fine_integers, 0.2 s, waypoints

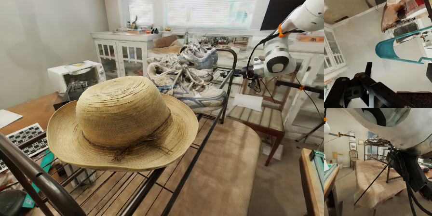R 556 -467 213, 95 7 -29, 5 92 40, 79. Camera 390 515 550, 45 -73 -52, -86 -51 -2
55637,-46749,21279,3311,18523,3491,7911

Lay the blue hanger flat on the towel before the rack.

57852,-47593,19831,2978,16726,2382,7871
